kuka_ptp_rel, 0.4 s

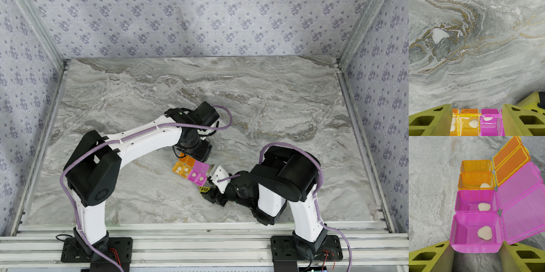R joints 51 115 13 77 -8 -3, 206 -14 11, 45 79 -42, 87 -50 0, 38. L joints -48 109 82 -50 -3 -17, 287 16 78, 19 -11 -97, -48 -87 1, 39. Camera -164 -15 963, 50 0 -87, -1 -100 -1

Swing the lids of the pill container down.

R: GRIP(0.0)
L: PTP_REL {A1 -0.01, A2 0.70, A3 -0.96, A4 0.90, A5 0.28, A6 0.13}
L: GRIP(39.8)
